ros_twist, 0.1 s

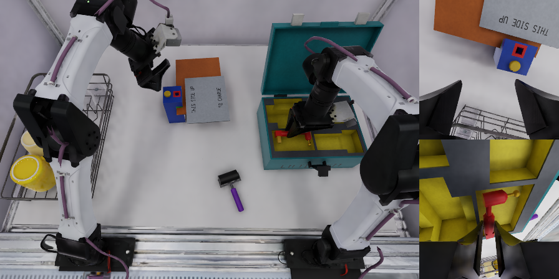R 319 -235 103, -18 0 -98, -98 -4 18, 17. L 472 165 164, 17 -49 -85, -94 -35 1, 86. Camera -1 0 728, 43 0 -90, 1 -100 0

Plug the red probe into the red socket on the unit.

right_twist: {linear: {x: 0.135, y: 0.003, z: 0.071}, angular: {x: -0.29, y: -1.12, z: 0.05}}
right_gripper: {position: 0.002}
left_twist: {linear: {x: 0.000, y: 0.000, z: 0.000}, angular: {x: 0.00, y: 0.00, z: 0.00}}
left_gripper: {position: 0.086}
